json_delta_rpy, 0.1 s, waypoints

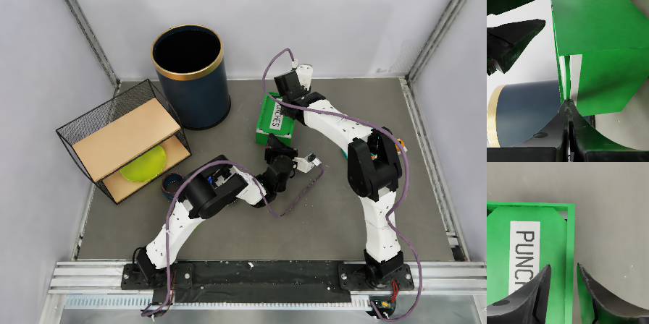R 520 -107 115, 75 -15 -64, -21 -98 0, 30. L 425 -37 82, 97 -19 -12, -12 2 -99, 0. Camera -157 31 965, 48 3 -87, 1 -100 -3

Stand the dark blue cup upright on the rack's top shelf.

{"right": {"position": {"x": -1.8, "y": 0.2, "z": 8.4}, "rotation": {"roll": 0.0, "pitch": -0.5, "yaw": -0.1}, "grip": 0.35}, "left": {"position": {"x": 0.2, "y": 0.4, "z": -0.3}, "rotation": {"roll": 0.1, "pitch": 0.0, "yaw": 0.2}}}
